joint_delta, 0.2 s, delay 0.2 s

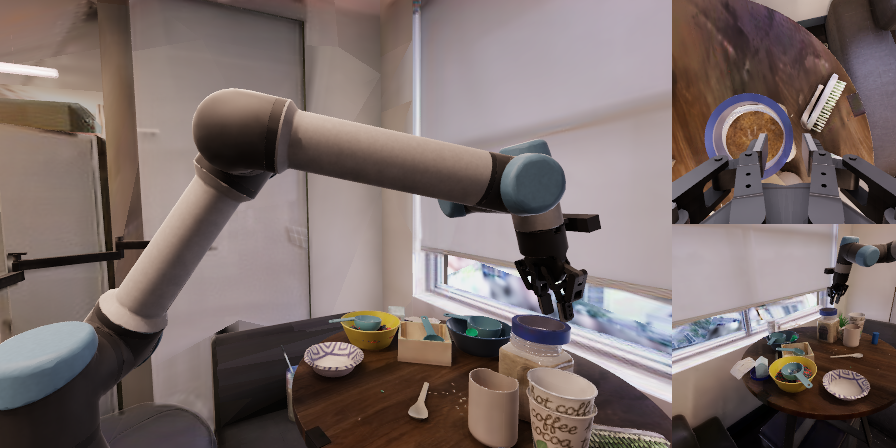R joints -205 -54 66 -117 -87 -10, 778 -202 220, 25 -7 -97, -25 -97 0, 32. Camera 163 -551 414, 44 89 -6, 90 -44 -1

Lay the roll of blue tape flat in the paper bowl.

R497517522461500499499
